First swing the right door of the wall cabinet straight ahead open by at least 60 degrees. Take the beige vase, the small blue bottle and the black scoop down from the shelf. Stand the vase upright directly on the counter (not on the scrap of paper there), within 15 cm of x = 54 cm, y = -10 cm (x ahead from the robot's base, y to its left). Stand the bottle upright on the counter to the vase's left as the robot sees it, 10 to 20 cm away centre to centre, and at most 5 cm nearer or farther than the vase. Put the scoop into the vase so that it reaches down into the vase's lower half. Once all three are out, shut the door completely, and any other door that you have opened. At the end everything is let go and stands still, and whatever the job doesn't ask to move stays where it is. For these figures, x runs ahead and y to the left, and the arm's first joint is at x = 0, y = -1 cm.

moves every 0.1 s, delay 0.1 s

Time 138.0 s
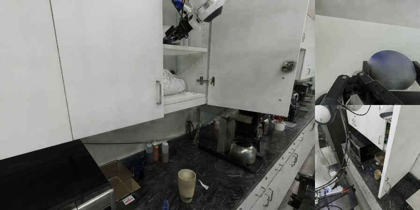C513 R513459481432548555563500578069e600425338

R505500487
R506500487
R506500488
R505500489
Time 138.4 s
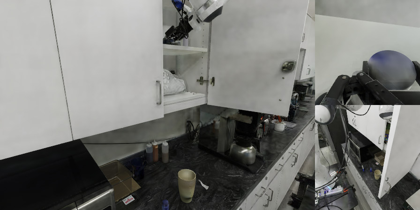C513 R513459480432548555563501577069e600424338

R504501491
R503502494
R501502498
R500502501
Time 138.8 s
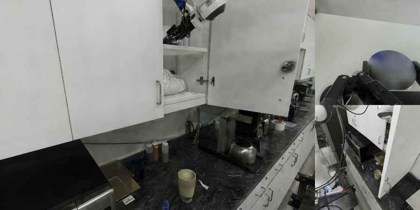C513 R515458477431547555563500578069e602423335

R499501502
R498500503
R498500503
R498500503
R498500503
R498499503
R498500503
R498500503
R499500502
R501500500
R501500500500500500517
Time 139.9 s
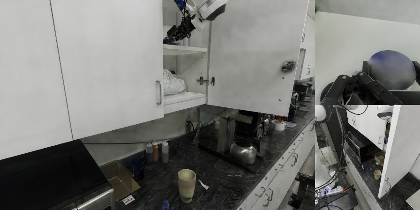C513 R515459477431548555563500578069e602422335

R501500500500500500517
R500500500500500500517
R500500500500500500510
hold
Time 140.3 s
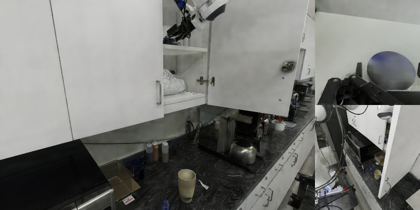C513 R515459477431548555563500578086e602422335

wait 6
R508493494
R515487489
R526482480501498501500
R535480471500495501500
R532486470499494500500
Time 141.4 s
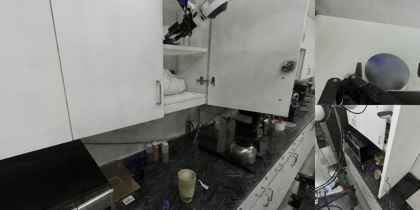C513 R517455476431546556563499578086e603421333

R533493461499489500500
R531499457499486500500
R529503456499485500500
R525505457499485501500
